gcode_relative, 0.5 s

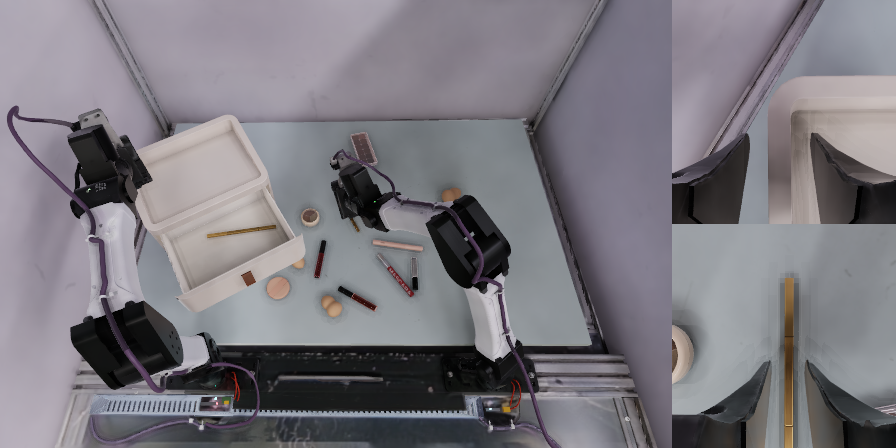R 440 11 30, 69 35 -63, 44 -90 -1, 25. L 355 475 271, 74 43 -51, 50 -86 0, 44. Camera -175 7 949, 51 3 -86, 1 -100 -2

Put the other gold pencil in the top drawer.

T1 G91 G1 X0.6 Y-0.3 Z0.1 A0.0 B-0.1 C-0.3 S21.7
T2 G91 G1 X0.0 Y0.0 Z0.0 A0.0 B0.0 C0.0 S44.1
